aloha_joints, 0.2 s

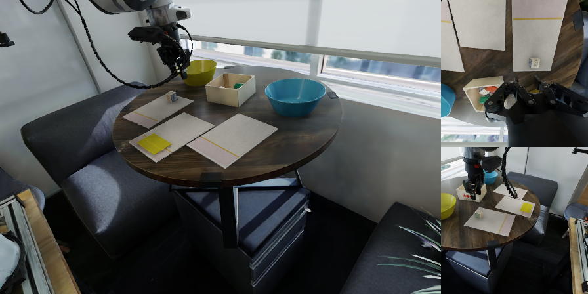R joints 13 24 -3 -97 0 126 4, 675 125 102, 8 0 -100, -10 100 -1, 46. Camera 232 -584 382, 51 62 -60, 71 -69 -11
[0.228, 0.415, -0.048, -1.689, 0.002, 2.201, 0.072, 0.52]

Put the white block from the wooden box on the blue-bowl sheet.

[0.185, 0.426, -0.064, -1.685, 0.013, 2.277, 0.035, 0.52]
